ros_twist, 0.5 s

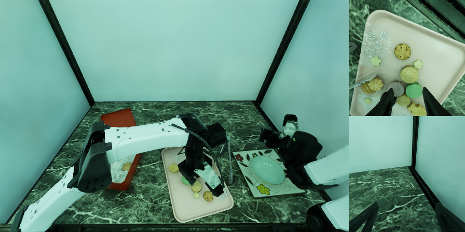R 352 -434 123, 96 -24 -15, -24 -97 -2, 94. L 166 -75 62, -12 -13 -98, -59 80 -3, 51. Camera -87 1 580, 76 1 -65, 0 -100 -1

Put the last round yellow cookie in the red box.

right_twist: {linear: {x: 0.000, y: 0.000, z: 0.000}, angular: {x: 0.00, y: 0.00, z: 0.00}}
right_gripper: {position: 0.094}
left_twist: {linear: {x: -0.001, y: 0.000, z: -0.013}, angular: {x: 0.02, y: 0.02, z: 0.01}}
left_gripper: {position: 0.050}
